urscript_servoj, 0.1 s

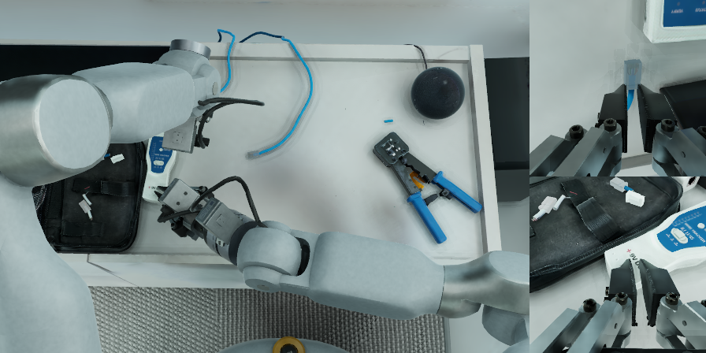R joints -22 73 -55 95 54 -26 25, 416 242 33, 47 68 -57, 82 -57 0, 9. L joints -50 -82 132 -82 15 -24 21, 564 200 28, 20 12 -97, 12 98 15, 11. Camera 156 47 1091, 27 0 -96, 2 -100 0
servoj([-0.3776, 1.2786, -0.9626, 1.6580, 0.9420, -0.4504, 0.4411]) # right
rq_move(231) # right
servoj([-0.8656, -1.4300, 2.3027, -1.4378, 0.2669, -0.4268, 0.3580]) # left
rq_move(226) # left

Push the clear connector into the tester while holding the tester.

servoj([-0.3823, 1.2745, -0.9716, 1.6482, 0.9397, -0.4438, 0.4365]) # right
rq_move(234) # right
servoj([-0.8493, -1.3830, 2.2682, -1.4606, 0.3046, -0.3974, 0.4251]) # left
rq_move(255) # left
